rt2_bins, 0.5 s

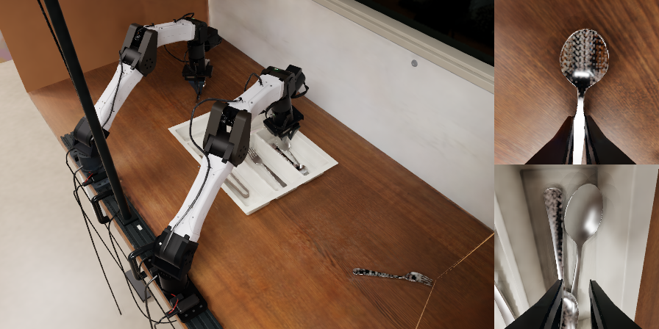R 507 -44 77, 22 4 -97, 97 -8 22, 21. L 466 399 18, -4 -2 -100, 76 -65 -2, 10. Camera -195 -834 987, 41 59 -70, 81 -59 -1

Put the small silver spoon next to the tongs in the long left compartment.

0 122 80 144 134 135 81 197 128 124 155 131 121 118 240
